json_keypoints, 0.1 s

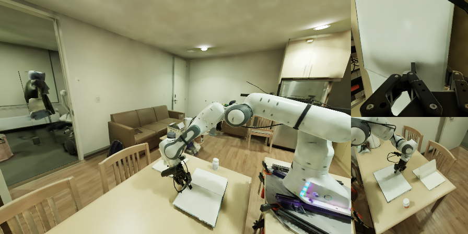R 533 139 30, -59 -2 -81, 81 1 -59, 46. Camera 225 756 679, 54 -80 -24, -83 -56 2
{"arm": {"points": [604.0, 141.2, 126.5, 506.5, 138.8, 49.1, 560.0, 139.6, 10.0]}}

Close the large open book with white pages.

{"arm": {"points": [586.9, 142.0, 126.1, 485.8, 131.7, 54.0, 537.4, 136.6, 11.9]}}
